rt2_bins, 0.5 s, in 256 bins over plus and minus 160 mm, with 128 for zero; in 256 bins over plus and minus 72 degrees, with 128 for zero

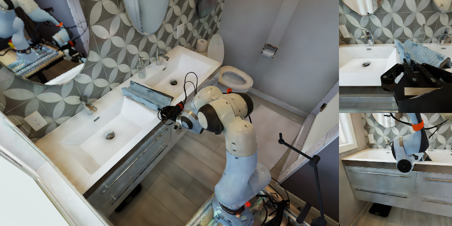R 687 -115 46, 97 17 -16, 17 -99 0, 10. Camera -9 426 1043, 48 -43 -76, -67 -74 0

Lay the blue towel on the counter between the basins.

0 128 128 128 128 128 128 254
